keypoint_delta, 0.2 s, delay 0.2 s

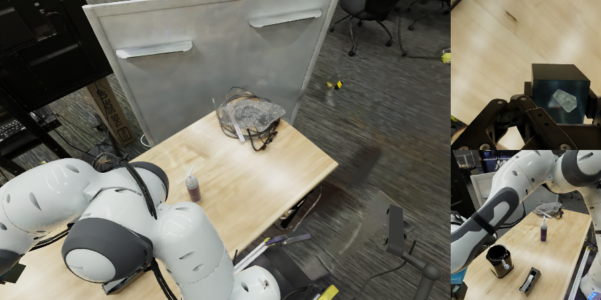R -636 789 95, -1 100 -3, -21 -3 -98, 51. Camera 946, 0 84 54, 100 0 0

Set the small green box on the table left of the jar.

R482569487493497468508502547
